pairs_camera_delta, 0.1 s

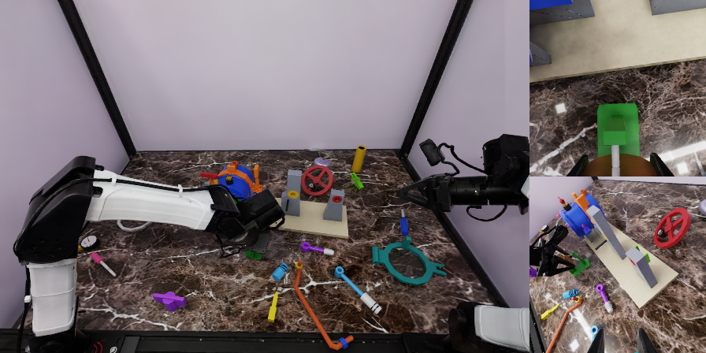R 320 36 592, -74 7 67, 66 -14 74, 24. L -27 171 700, 16 35 92, 96 18 -23, 47. Camera 634, -2 -76 -65

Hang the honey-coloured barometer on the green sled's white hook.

R: position x=+0 y=+0 z=+0 rotation rx=+0.0 ry=-0.1 rz=+0.0 grip=+1 | L: position x=+3 y=+0 z=+4 rotation rx=+0.0 ry=+0.6 rz=-0.7 grip=-45
